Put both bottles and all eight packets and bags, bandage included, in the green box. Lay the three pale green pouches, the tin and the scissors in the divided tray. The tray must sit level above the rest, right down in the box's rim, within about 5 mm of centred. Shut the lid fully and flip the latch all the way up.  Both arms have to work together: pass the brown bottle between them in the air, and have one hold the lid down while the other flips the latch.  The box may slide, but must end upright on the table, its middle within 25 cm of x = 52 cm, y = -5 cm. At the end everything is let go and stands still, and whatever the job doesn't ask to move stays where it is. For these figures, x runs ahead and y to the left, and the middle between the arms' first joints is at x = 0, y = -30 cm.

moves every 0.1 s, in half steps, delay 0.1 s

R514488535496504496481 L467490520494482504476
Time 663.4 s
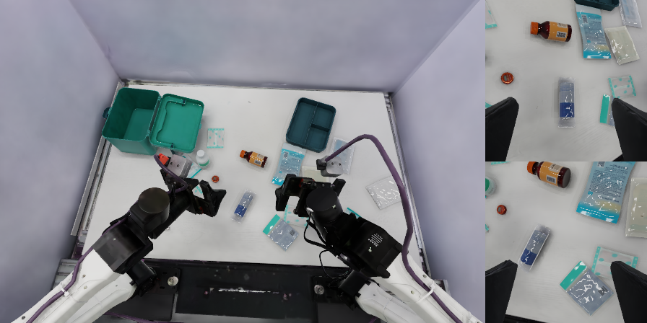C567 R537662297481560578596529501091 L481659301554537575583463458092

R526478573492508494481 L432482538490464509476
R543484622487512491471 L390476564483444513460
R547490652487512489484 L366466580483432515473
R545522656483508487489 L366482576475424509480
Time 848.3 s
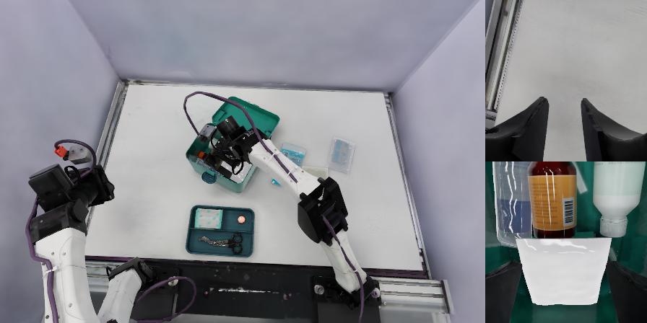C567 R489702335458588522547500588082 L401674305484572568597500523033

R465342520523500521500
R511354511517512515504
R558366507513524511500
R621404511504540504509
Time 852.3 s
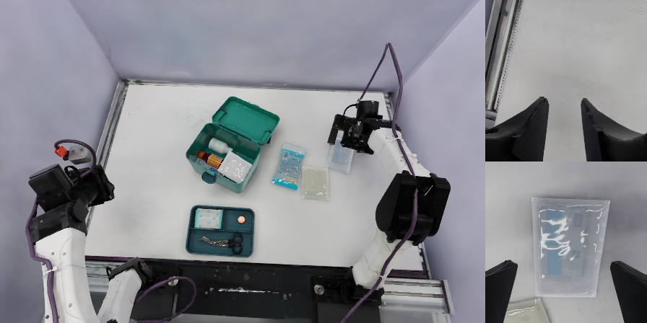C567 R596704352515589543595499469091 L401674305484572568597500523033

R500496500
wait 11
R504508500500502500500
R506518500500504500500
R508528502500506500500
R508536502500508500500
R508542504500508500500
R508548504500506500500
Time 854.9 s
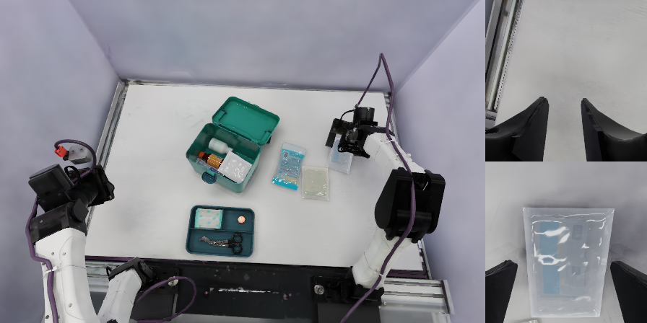C567 R597712353517588544594499467091 L401674305484572568597500523033

R504528498496504502495
R504526498496504502491
R504526498496502502495
R502526496496502502491
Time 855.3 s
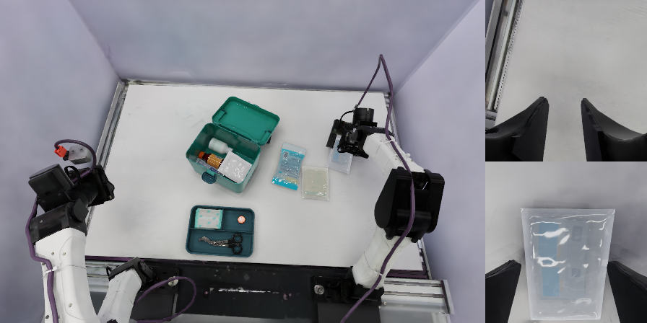C567 R597712353517588544594499466080 L401674305484572568597500523033

R502522496496502500491
R500514498496502500495
R500506500498500500491
R500506498498500500491
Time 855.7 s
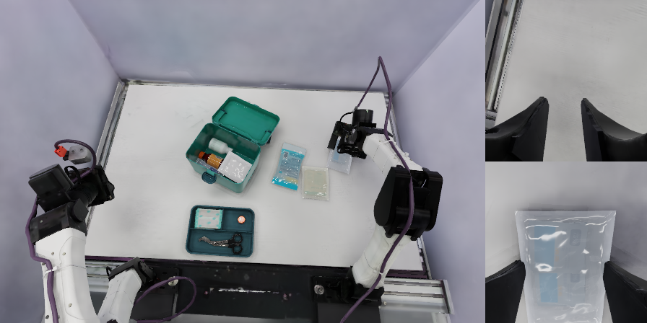C567 R598714353517589543594499465072 L401674305484572568597500523033

R500506498498500500495
R498506496498500500491
R498506496498500500491
R498506496496500500495
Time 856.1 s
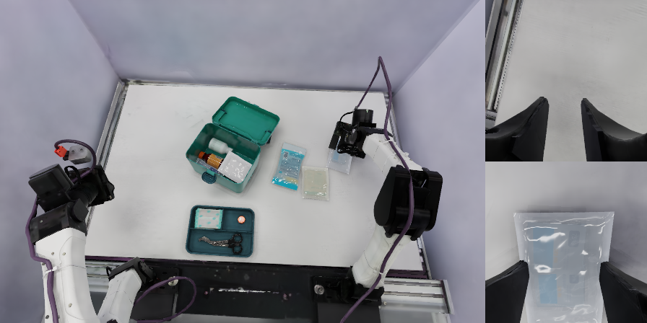C567 R598714353517589543594499465064 L401674305484572568597500523033

R498506496496500500491
R498506496496500500495
R498506496496500500495
R500504496496500500495
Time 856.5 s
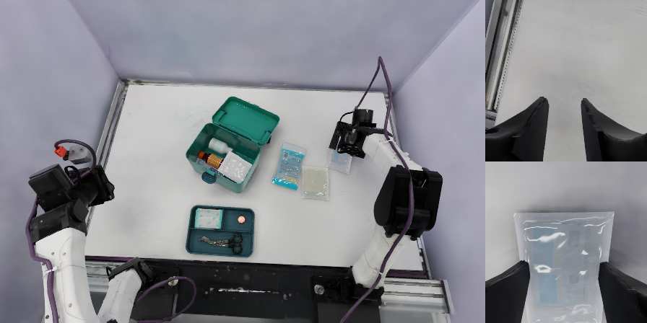C567 R598714353517588543594499465063 L401674305484572568597500523033

R498506496496500500506
R498506496
R498506496
R498504496
R500506496
R498506496
R500506496
R498466496496500500490
R498428496
R498374496
R498326500
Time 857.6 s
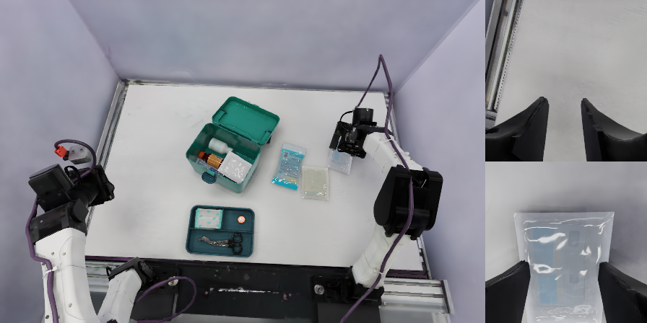C567 R598713352517590541594498465062 L401674305484572568597500523033

R496292500
R491276490
R456288474504486500490
R424308460504474500490
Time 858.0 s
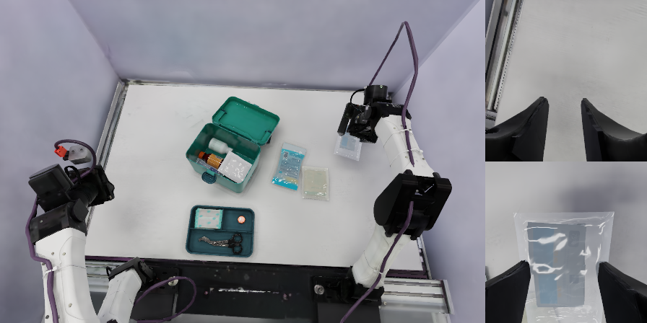C567 R598689357517589543594499465062 L401674305484572568597500523033

R371366445504452500490
R330404444506434500490
R313430449510424499490
R311444457514420501490
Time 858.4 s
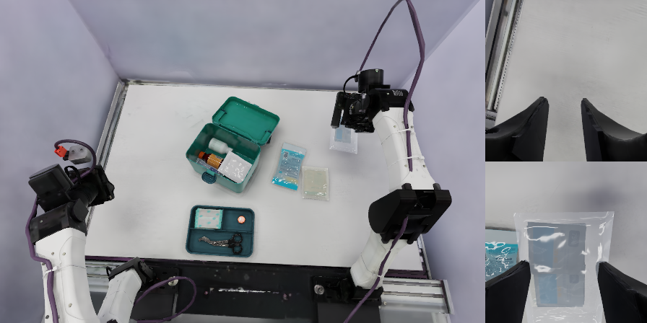C567 R582674353509589546598499483062 L401674305484572568597500523033

R318452466518420503490
R320456476522422505490
R321450482526422506490
R317444485530422506490
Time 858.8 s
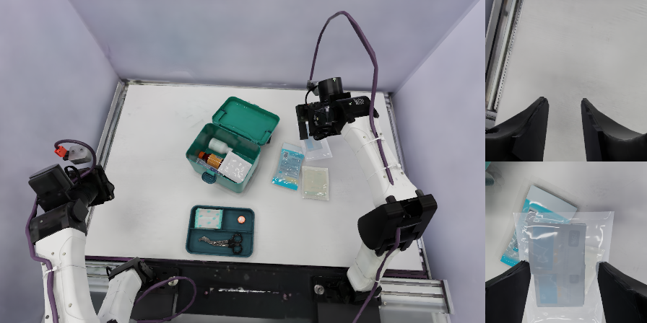C567 R554674347492589545598499519062 L401674305484572568597500523033

R315442483531420508490
R313444483529420508490
R313450485527418510490
R311456491527416510490
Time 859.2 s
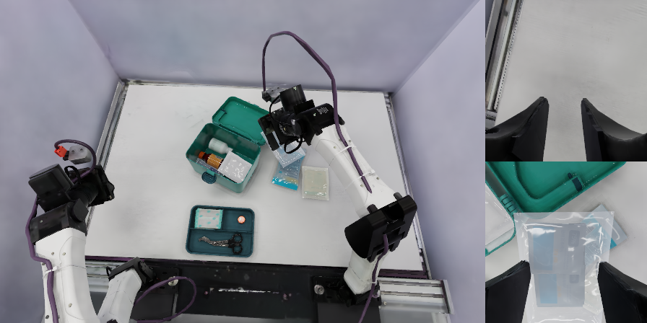C567 R528673343474585545585498553062 L401674305484572568597500523033

R315470489523426511490
R321478484519438511490
R341480483517452511490
R361480480513460511490
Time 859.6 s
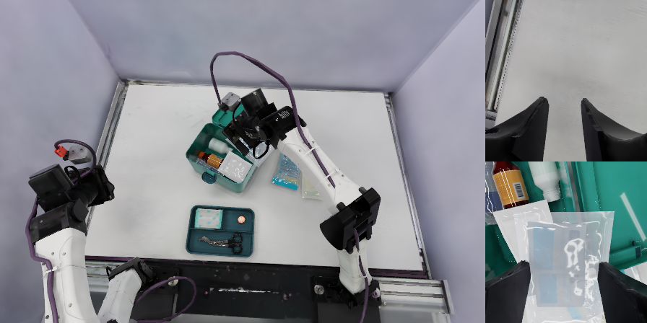C567 R501674342458582539563495577062 L401674305484572568597500523033

R395478480511468509490
R417474483509474510490
R455500481500480502490
R479526479494486496490
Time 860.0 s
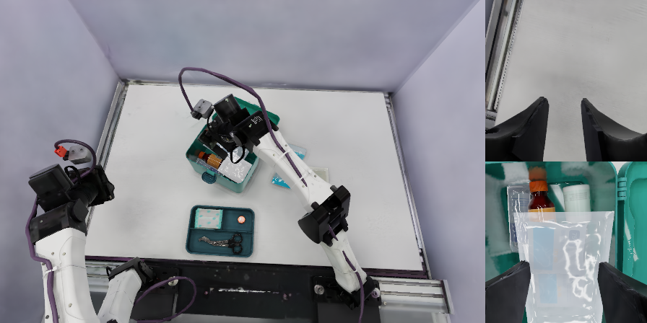C567 R485678341451580536553494585062 L401674305484572568597500523033

R497550478487488491490
R505562476485490489490
R507564476485490491490
R510560473488490493490
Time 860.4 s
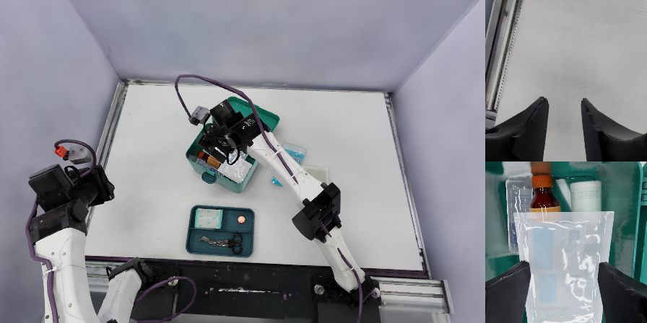C567 R485687340455584531551496586062 L401674305484572568597500523033

R507542482492492496490
R499524490498492502490
R492504496502492506490
R490500499504492508490
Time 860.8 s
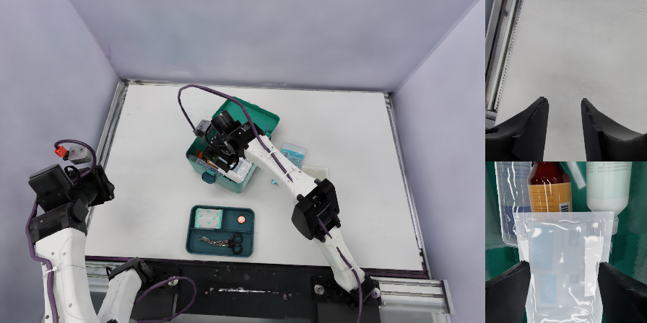C567 R488699336462590523551500586062 L401674305484572568597500523033

R490494499504492508490
R490488501504492508490
R492484500504492508490
R496488496502492506490
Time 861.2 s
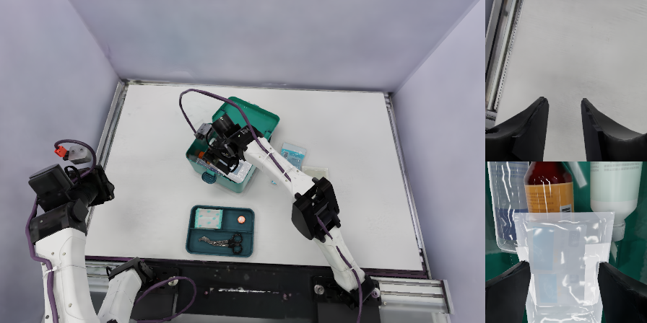C567 R488703336462590522550500586062 L401674305484572568597500523033

R496488496502492506490
R498486496502492504490
R498486494502492504490
R498486494502494504490
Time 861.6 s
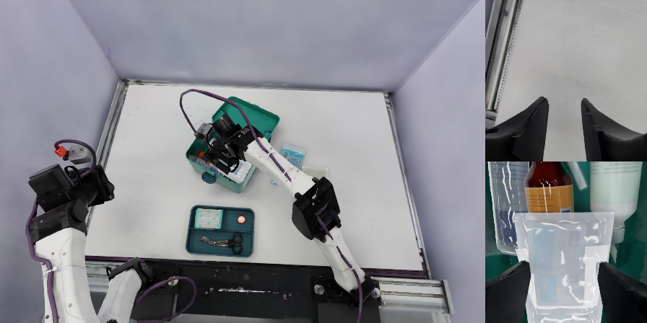C567 R488703336461589522550500587062 L401674305484572568597500523033

R500486494502494504490
R500486494502494504490
R500486494500494504490
R500484494500494502490
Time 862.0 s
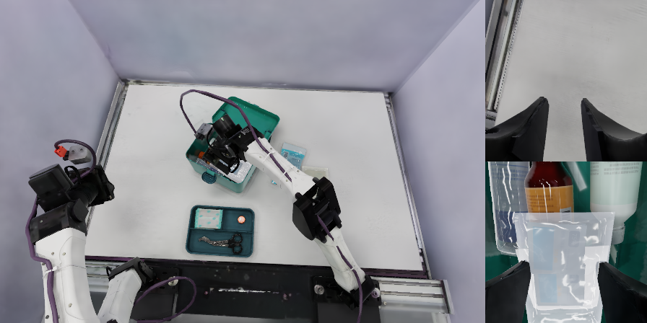C567 R488703336460589523550500587062 L401674305484572568597500523033

R500484494500494502490
R500484494500494502514
R500484494500494502511
R500484494500494502509
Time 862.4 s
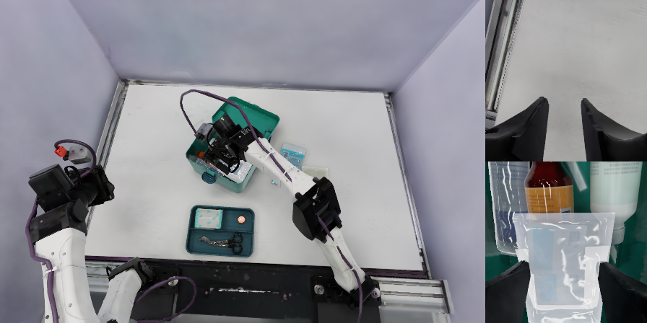C567 R488703336460589523550500587068 L401674305484572568597500523033

R500484494500494502500
R498484494
R498484496
R498484498
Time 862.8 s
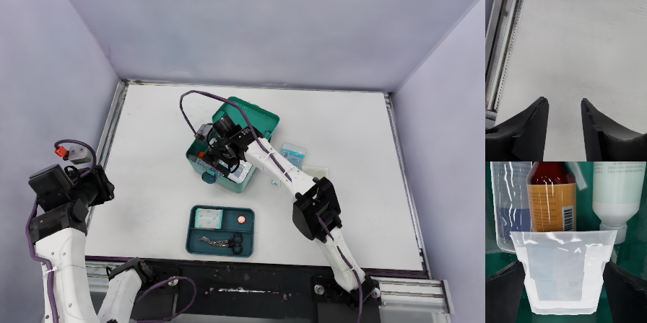C567 R488703335460589521548500588073 L401674305484572568597500523033

R496484500
R486446507508500508500
R477410513513500511500
R465356520521500521500
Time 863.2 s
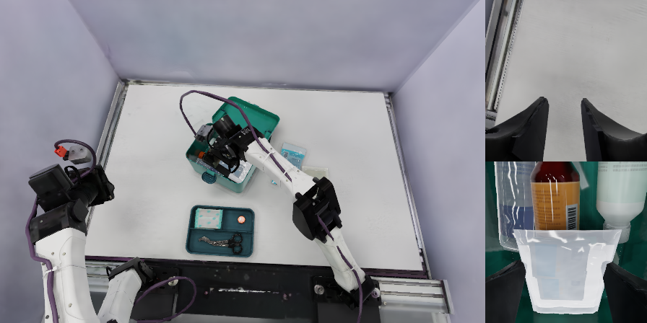C567 R488702335460589520547501588073 L401674305484572568597500523033

R457314526530502528500
R503324522525520523512
R553342515519540515512
R601388512508562508517
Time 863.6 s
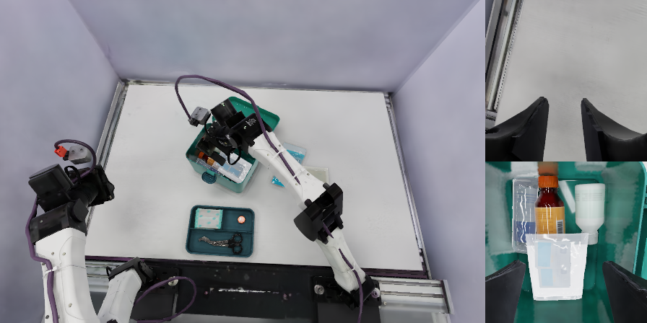C567 R484681339451581531549496587079 L401674305484572568597500523033

R631430518502578504508
R642476528496594500506
R630500539496602502500
R623510541496606504500
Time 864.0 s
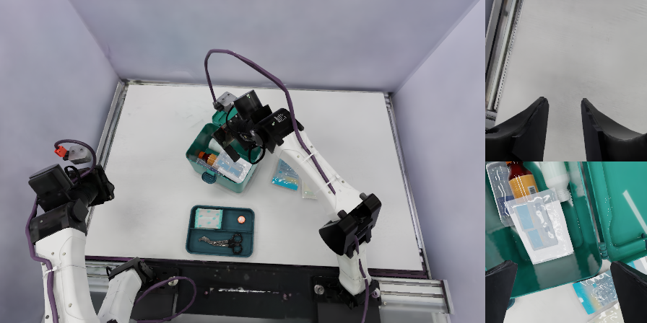C567 R503669338464582544574497568091 L401674305484572568597500523033

R624512537498608504500
R628504535500610504500
R634500534502612504500
R628510529500612502500
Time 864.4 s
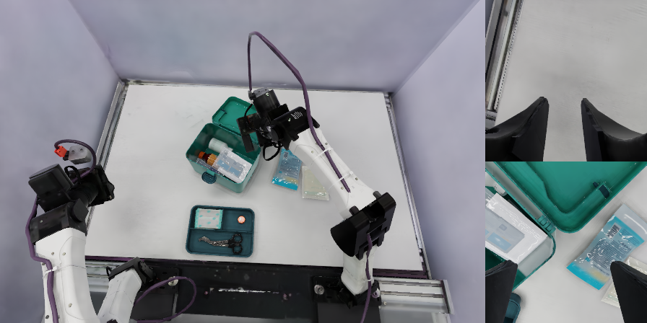C567 R521673343487585551596499527091 L401674305484572568597500523033

R621528517498612500500
R607558510498584498500
R595588509500556496500
R570604506500532494500
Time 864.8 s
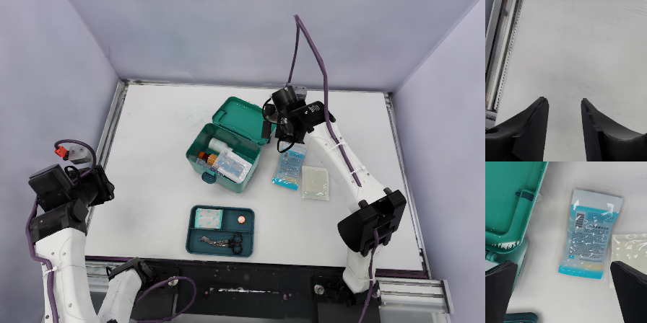C567 R540681344511588546598498480091 L401674305484572568597500523033

R545584521512520497500
R520550537522512501500
R510538539524510501500
R506526538522508501500
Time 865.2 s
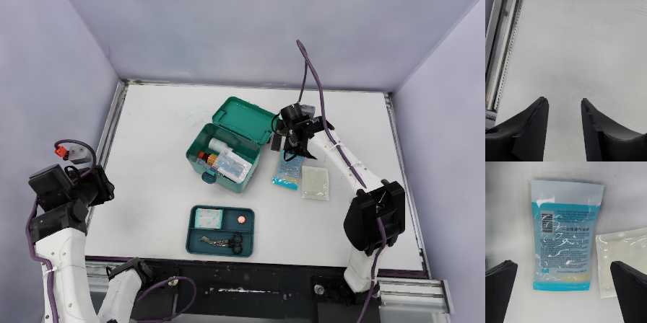C567 R546696342515590541597495475091 L401674305484572568597500523033

R506520534520506499500
R508518530518506499500
R511518525516508497500
R511514523514508497500
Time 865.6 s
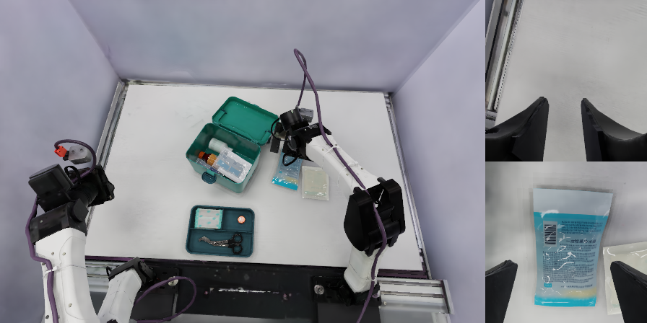C567 R546701343514589544597498474091 L401674305484572568597500523033

R511512523514506497500
R511506521512506497500
R511504519510506495500
R509498518510506495500
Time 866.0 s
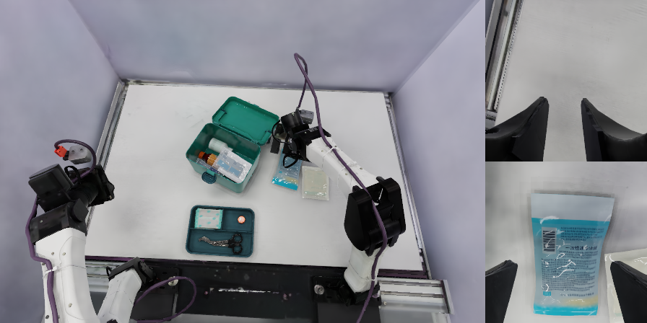C567 R547703344514588546596499473091 L401674305484572568597500523033

R507498518510506495500
R507498516510506495500
R507498516508506496500
R507498514508504496500
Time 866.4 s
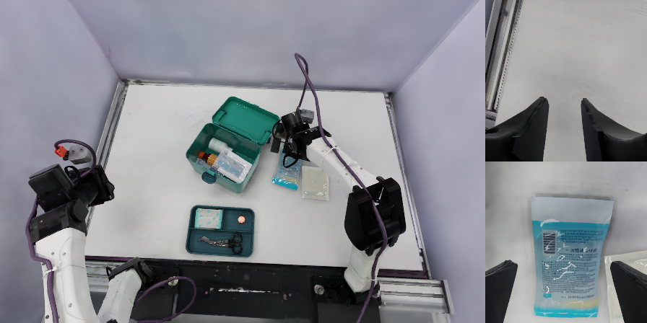C567 R547703345514587547596499473091 L401674305484572568597500523033

R506500508504504496500
R504502504
R502504500
R500504498
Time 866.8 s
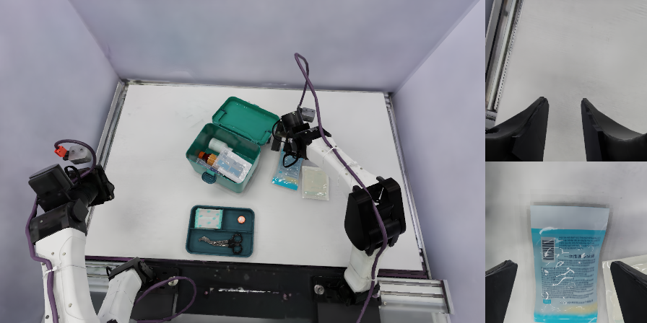C567 R548702347516586549596498472091 L401674305484572568597500523033

R498504498
R500506498
R500504498
R500504498
R498504498
R498504498
R500504498
R500504498
R500504498
R498504498
R498504498
R500504498
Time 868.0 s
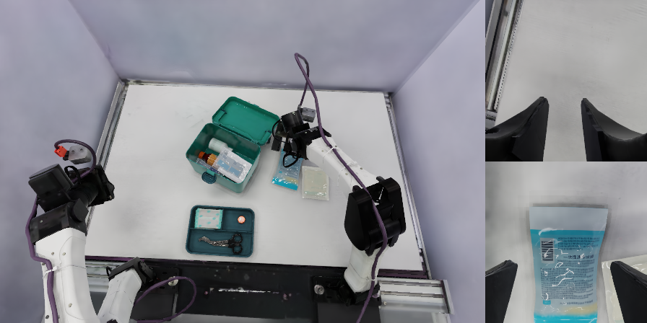C567 R548702347517585549596498471091 L401674305484572568597500523033

hold
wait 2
R498516498497500490500
R498532498495500480500
R500542500493502476500
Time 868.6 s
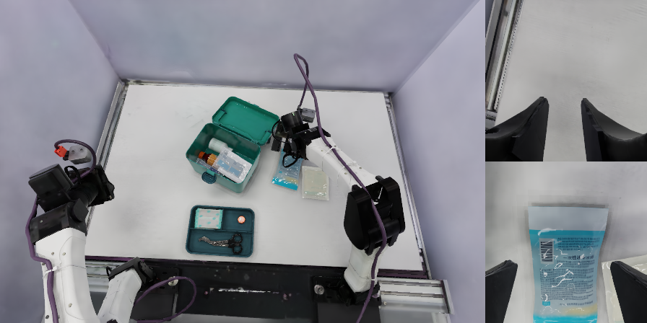C567 R548704346518586548596497471091 L401674305484572568597500523033

R498540502495502474500
R498522504499500482500
R502508508503502488500
R505500510506502492500
